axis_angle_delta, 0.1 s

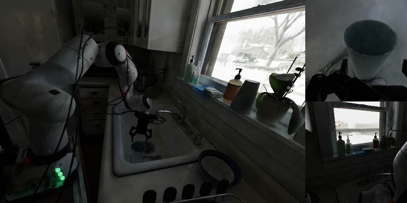R 407 16 -79, -55 -67 -51, -78 62 3, 87. Camera 85 -500 506, 55 72 -42, 82 -56 11

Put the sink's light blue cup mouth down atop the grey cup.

position: -0.9 -2.0 -2.4; rotation: 0.48 -0.86 0.19 1.1; gripper: 8.8
